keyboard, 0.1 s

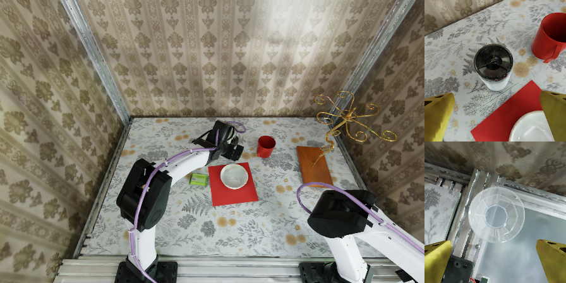R 557 674 7, 48 87 14, 29 0 -96, 92. L 58 670 520, 34 70 63, 87 3 -50, 92. Camera 811, -1 78 63, 100 1 0

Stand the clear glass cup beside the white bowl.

L> d1 s1
